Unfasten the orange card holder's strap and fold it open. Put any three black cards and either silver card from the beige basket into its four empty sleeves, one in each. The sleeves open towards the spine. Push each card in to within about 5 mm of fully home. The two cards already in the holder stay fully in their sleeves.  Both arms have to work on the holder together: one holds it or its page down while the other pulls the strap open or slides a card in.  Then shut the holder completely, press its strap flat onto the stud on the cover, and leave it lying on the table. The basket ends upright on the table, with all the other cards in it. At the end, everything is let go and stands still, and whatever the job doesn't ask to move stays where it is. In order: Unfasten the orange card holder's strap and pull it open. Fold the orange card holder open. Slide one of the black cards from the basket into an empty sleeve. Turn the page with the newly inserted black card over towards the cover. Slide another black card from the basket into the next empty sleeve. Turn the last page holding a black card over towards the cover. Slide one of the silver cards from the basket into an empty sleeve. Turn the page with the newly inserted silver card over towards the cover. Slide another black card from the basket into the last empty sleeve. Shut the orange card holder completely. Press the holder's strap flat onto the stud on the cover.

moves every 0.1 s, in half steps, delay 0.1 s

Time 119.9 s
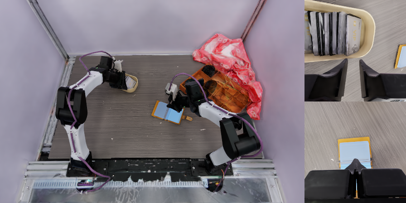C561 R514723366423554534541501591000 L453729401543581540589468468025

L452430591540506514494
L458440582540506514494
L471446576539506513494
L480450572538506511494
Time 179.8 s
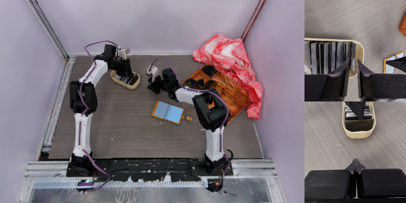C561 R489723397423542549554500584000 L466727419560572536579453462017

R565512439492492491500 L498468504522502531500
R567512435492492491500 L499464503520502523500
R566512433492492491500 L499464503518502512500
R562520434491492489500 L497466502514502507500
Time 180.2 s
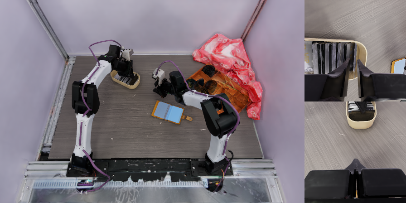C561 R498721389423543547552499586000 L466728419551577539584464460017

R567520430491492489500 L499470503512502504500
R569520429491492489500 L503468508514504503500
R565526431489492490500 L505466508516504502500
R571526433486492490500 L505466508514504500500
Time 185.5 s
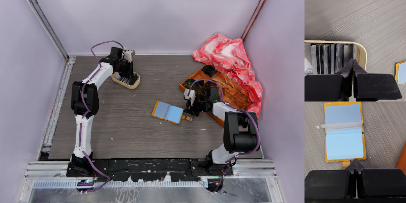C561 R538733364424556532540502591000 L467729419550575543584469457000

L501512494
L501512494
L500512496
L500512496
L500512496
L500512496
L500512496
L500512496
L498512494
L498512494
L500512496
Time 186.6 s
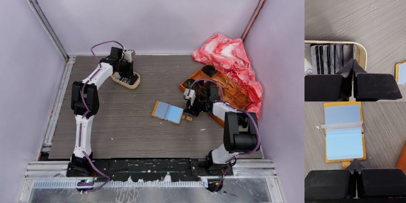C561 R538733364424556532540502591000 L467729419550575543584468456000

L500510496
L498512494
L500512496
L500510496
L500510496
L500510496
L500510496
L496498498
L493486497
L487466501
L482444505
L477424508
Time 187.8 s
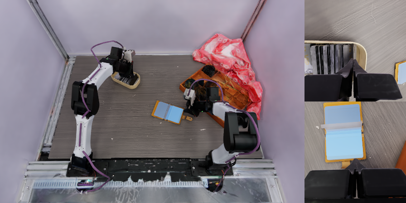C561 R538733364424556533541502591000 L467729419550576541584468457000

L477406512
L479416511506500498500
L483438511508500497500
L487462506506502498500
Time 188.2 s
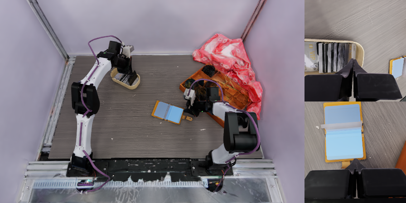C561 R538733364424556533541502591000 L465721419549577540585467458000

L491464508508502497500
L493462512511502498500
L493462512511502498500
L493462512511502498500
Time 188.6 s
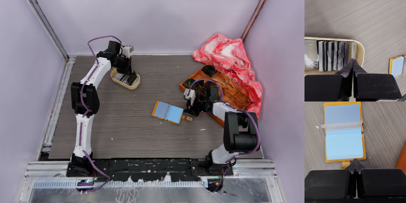C561 R538733364424556533541502591000 L465722419549578539585467458000

L493464512509500496500
L498466511508500497500
L500472507508500497500
L504474507506500498500
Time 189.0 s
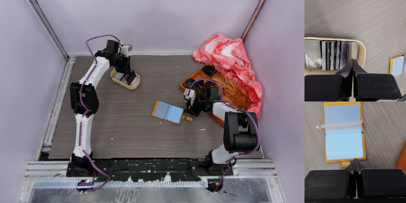C561 R538733364424556533541502591000 L464719420550577541584467458000

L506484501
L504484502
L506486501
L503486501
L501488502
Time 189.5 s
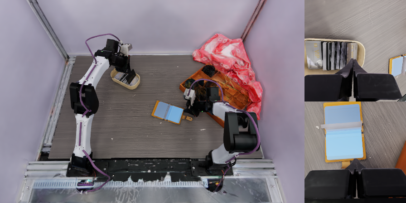C561 R538733364424556533541502591000 L464719420550576541584468457000

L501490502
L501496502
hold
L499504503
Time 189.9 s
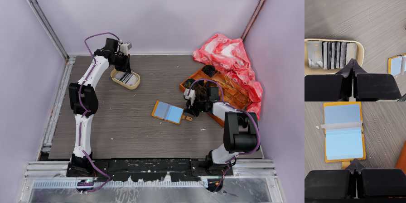C561 R538733364424556533541502591000 L464717420550576542584468457000

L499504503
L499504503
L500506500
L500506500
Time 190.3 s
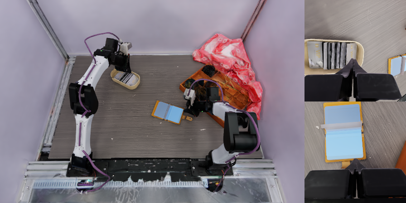C561 R538733364424556533541502591000 L464716421550575542584468457000

L500506500
L498506501
L498506501
R485474503502502503500 L482510509502500503500
R468448506503504505500 L466514517505502508500
R465440508504504507500 L462516518505502508500
R443444518507504507500 L450520525508504512500
R431460526505506508500 L443524530509504513500
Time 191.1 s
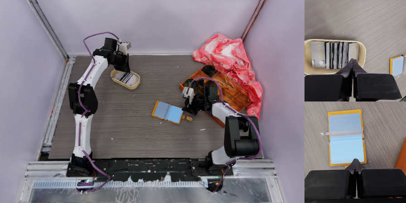C561 R534726365423553535541501591000 L461716422550575543584470456000

R431478526503506508500 L447526529509504513500
R426480533504508509500 L448540527505504516500
R426482543504510509500 L445554526504504517500
R430488546504510509500 L450558525504504517500
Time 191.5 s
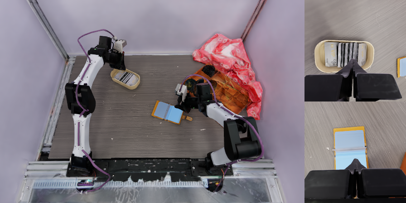C561 R522723367421550535541501591000 L454715426548574547585476453000

R428490554505510508540 L450570525504504517500
R429492563507512510540 L451576527504504517500
R436492563508510509540 L456578524502504518500
R434494571509510511512 L465596516499504517500
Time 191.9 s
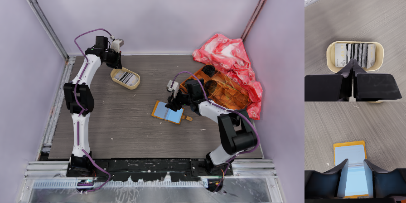C561 R511723373420547537543502590041 L448716430545573551585482450000

R437494576509510511508 L471610507498502518500
R443494573509510511500 L478610502499502517500
R439496575509508511500 L481586503500502514500
R439498575509508511500 L485554510502500511500
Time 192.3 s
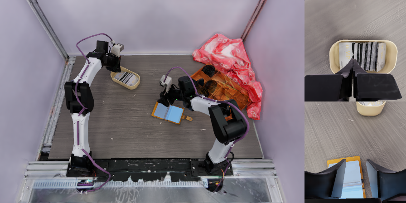C561 R503723382419543540546503589049 L446727429542576550585486449000

R441498571508508509500 L489532512503500508500
R440500572508508509500 L490532507500500507500
R439500571509508511500 L489534502497500507500
R442500569509506511500 L490536499497500507500
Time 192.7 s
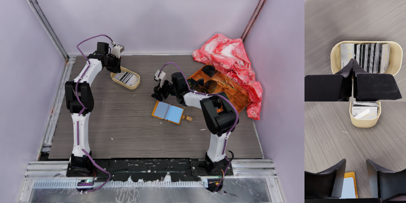C561 R494724392419539543548502588049 L446727431541575552585488449000

R440506570509508511500 L492534498496500505500
R442508564508506509500 L493534497493500504500
R443506563508506509500 L495532496493500504500
R457506544507506507500 L497522495
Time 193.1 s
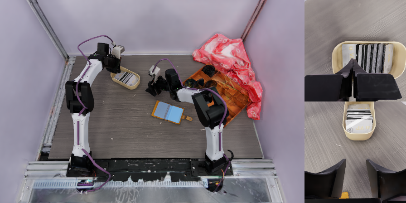C561 R486725402418535545549502587049 L445731431540576551585490449000

R465510535506506506500 L498504497
R470514527506506506500 L501490497
R466516529506504506500 L501488497
R469518525506504506500 L501488497
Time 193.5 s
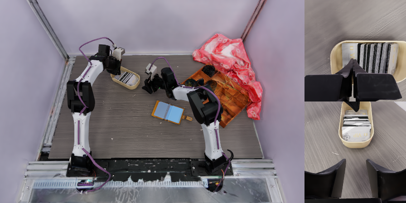C561 R482727406418533547550502586049 L444733431539577550585490449000

R474516522506504506500 L501488497
R477510520506504506500 L501490497
R477506520506504506500 L502488499
R475506521508504505500 L502488499
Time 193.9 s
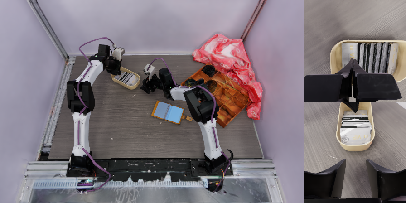C561 R479729408418532548551503586049 L444733430539577550585490449000

R475508521507504503500 L501488502
R479508516505502504500 L501488502
R486508511 L502488503
R491504508 L502488503
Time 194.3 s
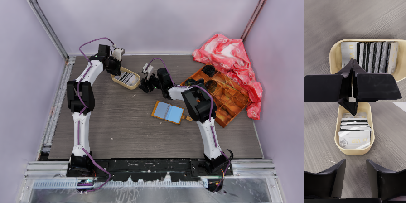C561 R477730409418531548551503586049 L444733430539578549585490449000

R491504508 L502488503
R491504508 L502488503
R493504507 L502488503
R492504505 L502488503
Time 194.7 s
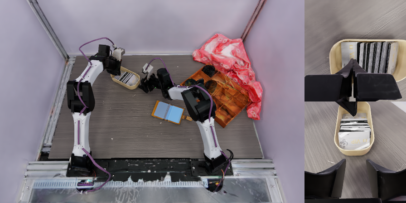C561 R477730410418530549552502586049 L444733430539578549585490449000

R495502503 L502488503
R496498500 L499490503
R498496501 L501490502
L500494500
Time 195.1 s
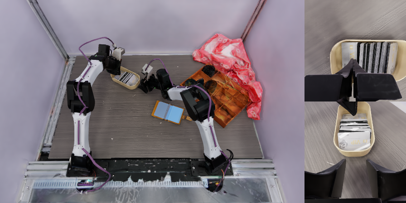C561 R476731410418529549552502585049 L444732430539577550585490449000

hold
hold
L500504500
L500504500
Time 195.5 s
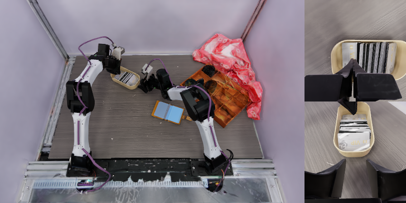C561 R476731410418528549552502585049 L444731430539577551585490449000

L500504500
L500504500
L500504500
L500504500
L500504500
R497502502 L500510500
R492504505 L500514500
R488506508 L500520500
R487514506 L500524500
R490522499 L500524500
R495524496495500496500 L500524500
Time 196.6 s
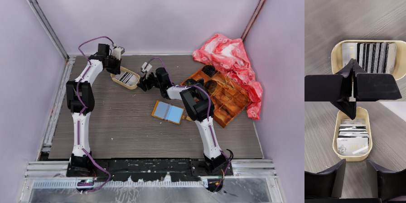C561 R474729412418527550552500585049 L444731431539577551585491449000

R498520494 L499524498
R500516496 L499524498
R500516496 L501524497
R500516496 L499524498
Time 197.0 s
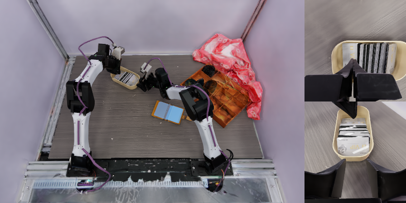C561 R474730412418527550552501585049 L444731431539576551585491449000

R500514496 L501524497
R500512496 L501520497
R501508497 L499516498
L499514498
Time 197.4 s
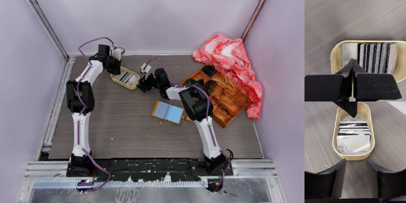C561 R474731411418529549552502585049 L444732431539577551585491449000

L499512498
L499512498
L501510497
L501510497
L499510498
L499510498
L499508498
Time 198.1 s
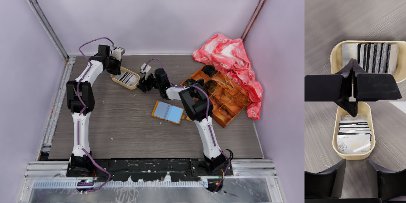C561 R474732411418529549552502585049 L444733431539577551585491449000

L499506498
L500500500
hold
hold
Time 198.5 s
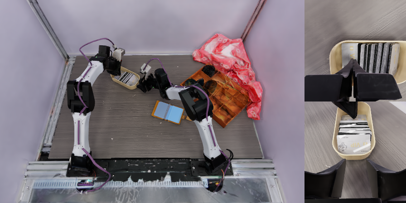C561 R474732411418529549552502585049 L444734430539577550585490449000

L505498497
L510498493
L515498490
L521496489
L516488495
L519480497
L524478494
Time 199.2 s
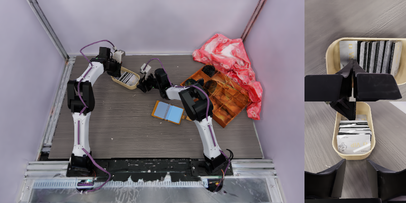C561 R474732411418529549552502585049 L444737429539578549586489449000

L524478494
L528478489
L533476485
L531478485
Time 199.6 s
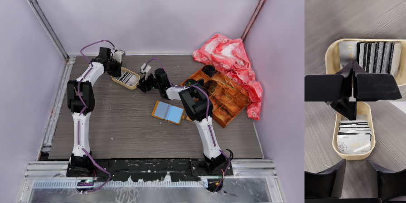C561 R474732411418529549552502585049 L445737429539577550586489449000

L526478485
L522478486
L522478486
L522478486
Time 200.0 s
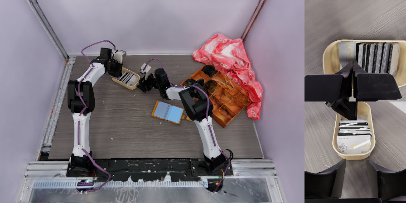C561 R474732411418529549552502585049 L446737429539577551586490450000

L520478487
L513478491
L502480496
L497482499
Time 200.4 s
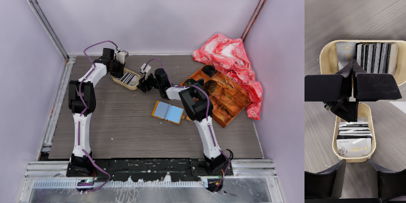C561 R474732411418529549552502585049 L449736427538578550586490449000

L498488501
L497492502
L498494504
L498494504
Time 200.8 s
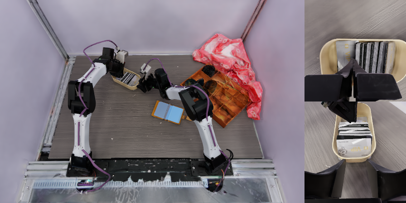C561 R474732411418529549552502585049 L449734427539577550586490449000

L498496504
L498496504
L498496504
L498496504
L498496504
L498496504
L498496504
L498498504
L499498503
hold
L502498503
L500498504
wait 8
L497504499
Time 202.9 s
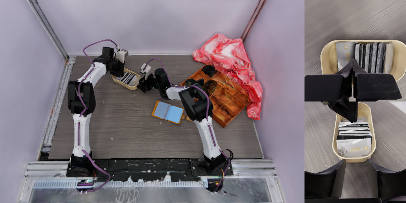C561 R474732411418529549552502585049 L449734427539577551585490449000

L497504499
L489498505
L482492509
L480470510
L480460506
L504472488490498495520
L533490469482498490520
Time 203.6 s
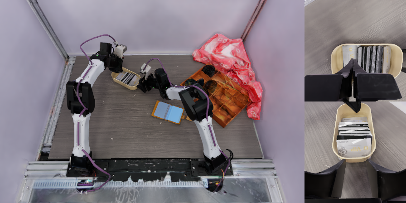C561 R474732411418529549552502585049 L448723432540573555585492448001

L534514464479500490518
L542518461478498488500
L551512465482500488500
L554510465484498486500
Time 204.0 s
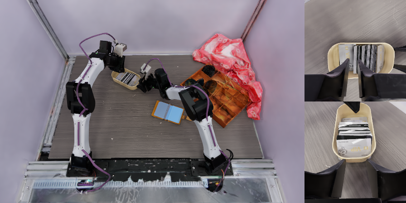C561 R474732411418529549552502585049 L452723428543575551585485449019

L543510470486498490500
L535512470486498490500
L528514473487498492500
L525516472487498492500
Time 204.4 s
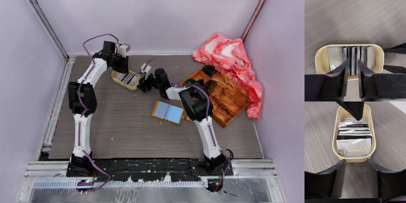C561 R474732411418529549552502585049 L457724426547574548584480449019

L526512474488498493500
L529508474491498494500
L530506476493498493500
L528506477493498493500
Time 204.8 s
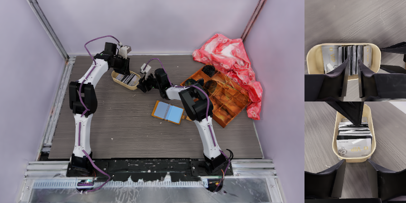C561 R474732411418529549552502585049 L460725424548575545583476450019

L522502483496498493500
L517500489497498495500
L512498490
L511498491
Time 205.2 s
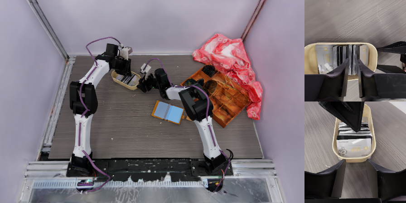C561 R474732411418529549552502585049 L461726423549575544583474451019

L511498491
L511498491
L509498492
L506500494
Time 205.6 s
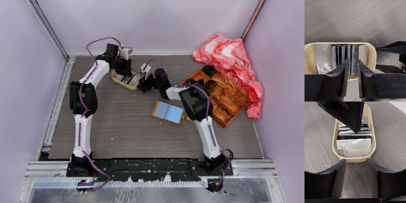C561 R474732411418529549552502585049 L462726422550575544583473451019

L502500499
hold
hold
hold
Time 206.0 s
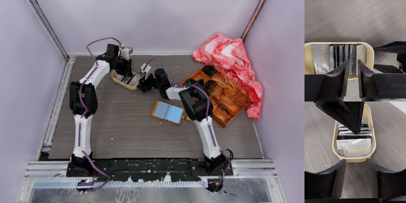C561 R474732411418529549552502585049 L463725421550575544583473452019

L502506499
L505510497
L507514496
L508516495
L509512496
L506508498
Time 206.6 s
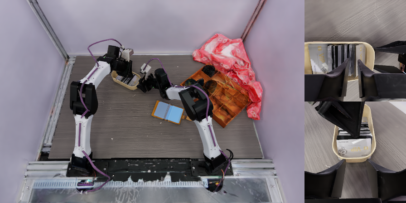C561 R474732411418529549552502585049 L464728420550575543583472452019

L504504500
hold
hold
L501496502
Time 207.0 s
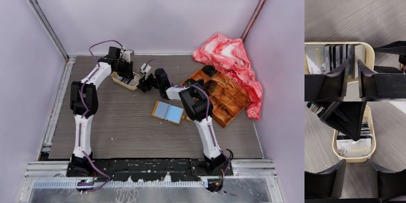C561 R474732411418529549552502585049 L464729420551575543583472452019

hold
hold
hold
L497502499
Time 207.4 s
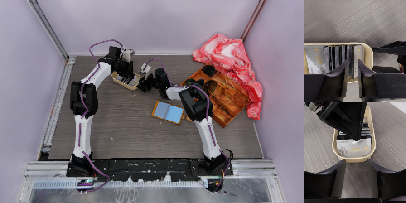C561 R474732411418529549552502585049 L465728420551574544583472451019

L496504500
L496504500
L497502502
L497500502
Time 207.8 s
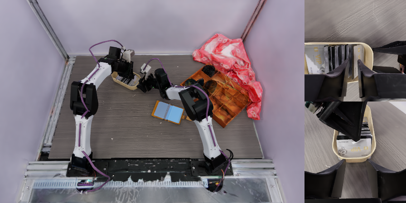C561 R474732411418529549552502585049 L465729420551575543583472451019

hold
hold
hold
L502500499499498498500
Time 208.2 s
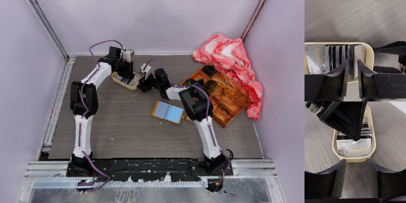C561 R474732411418529549552502585049 L464729420550575544583473452019

L508498497
L509498496495498492500
L508498495494500487500
L510496493490500480500
L512496492486502475500
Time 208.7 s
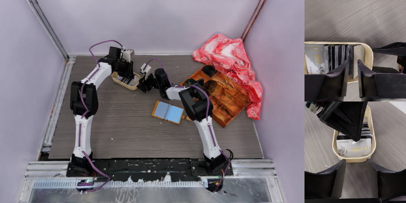C561 R474732411418529549552502585049 L465728420551574543583470453019

L512496492484504472500
L510496493482504469500
L510498493482502469500
L510504493479502468500
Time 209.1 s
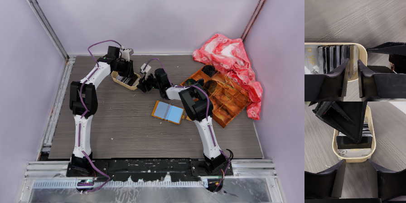C561 R474732411418529549552502585049 L467725419559570541579460455019

L512514490478504474500
L514518489481504479500
L516526487485504488500
L514536484488504496500
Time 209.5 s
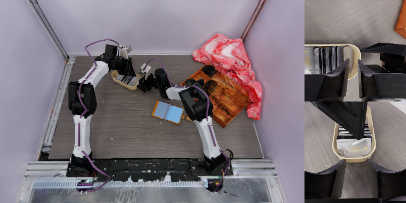C561 R474732411418529549552502585049 L469722419565566539576451456019

L515542483493504504500
L514544484497502509500
L512540485497502509500
L510526493500502507500
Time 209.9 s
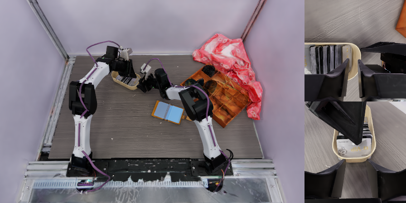C561 R474732411418529549552502585049 L470726417563568537577452457019

L503512501
L497510502
L497510502
L497510499
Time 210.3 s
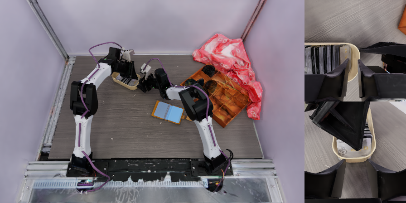C561 R474732411418529549552502585049 L471727417562569538577453457019

L497508499
L497508499
L497508499
L498506501
L498506501
L498506501
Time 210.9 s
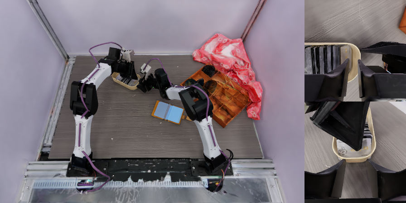C561 R474732411418529549552502585049 L471727417562569538577454456019

L498506501
L500506500
L500506500
L500504500
L500504500
L500504500
L502504499
L502504499
L490478507496500493525
L475452514494498487525
